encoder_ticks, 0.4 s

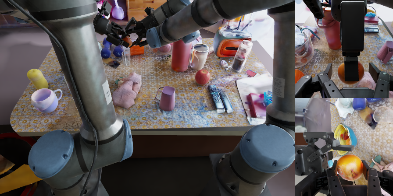R joints -59 -117 -103 -14 135 45, 560 117 219, 0 82 -57, 0 -57 -82, 51. L joints -71 -104 -103 -87 39 119, 559 111 219, 0 -82 -58, -100 0 0, 76. Camera -219 33 657, 68 -1 -73, -2 -100 -1
1373,718,881,1883,3583,2563,51,1236,863,878,1054,2493,3405,76

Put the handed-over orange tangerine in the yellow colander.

1373,718,881,1883,3583,2563,11,1236,861,877,1055,2492,3405,73
